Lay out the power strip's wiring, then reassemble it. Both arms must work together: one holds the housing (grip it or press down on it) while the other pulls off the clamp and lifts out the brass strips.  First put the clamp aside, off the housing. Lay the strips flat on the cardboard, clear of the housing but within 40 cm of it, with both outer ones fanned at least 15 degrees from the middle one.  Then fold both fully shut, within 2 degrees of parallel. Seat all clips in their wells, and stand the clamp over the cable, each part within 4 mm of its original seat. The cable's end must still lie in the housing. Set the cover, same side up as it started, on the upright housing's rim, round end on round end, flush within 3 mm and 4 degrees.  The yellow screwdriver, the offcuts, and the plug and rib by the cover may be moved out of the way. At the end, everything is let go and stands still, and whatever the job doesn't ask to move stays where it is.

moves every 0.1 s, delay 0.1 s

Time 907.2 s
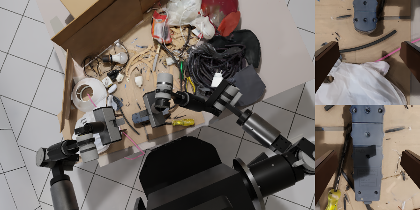C586 R491830264481598494471501596061e564816271 L463819254533594509528499404060e385806218

hold
hold
hold
hold
hold
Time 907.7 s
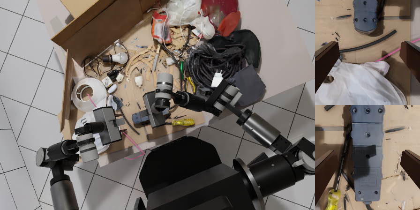C586 R491830264481598494471501596061e564816271 L463819254533594509528499404060e385806218

hold
hold
hold
hold
hold
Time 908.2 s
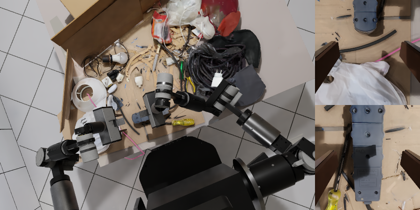C586 R491830264481598494471501596061e564816271 L463819254533594509528499404060e385806218

done
